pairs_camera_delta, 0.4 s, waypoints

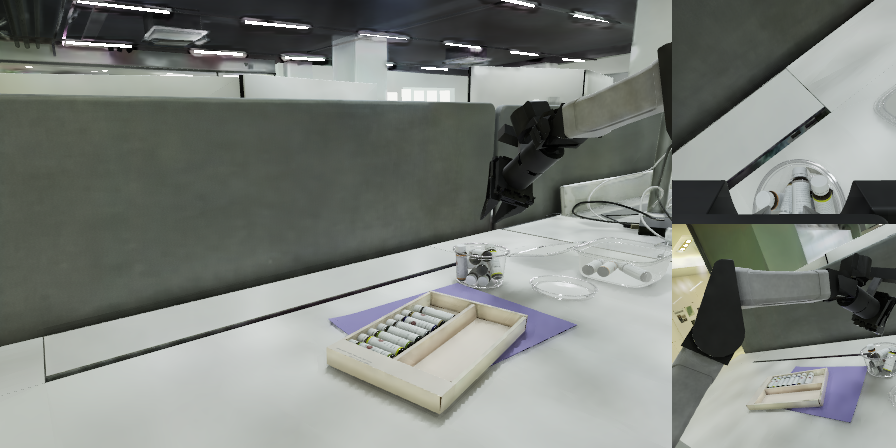R 324 -15 910, -23 45 86, 95 30 10, 27. Camera 330, -3 -98 -21

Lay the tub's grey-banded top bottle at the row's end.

position x=-5 y=+62 z=+15 rotation rx=-3.8 ry=-0.2 rz=-2.4 grip=+1
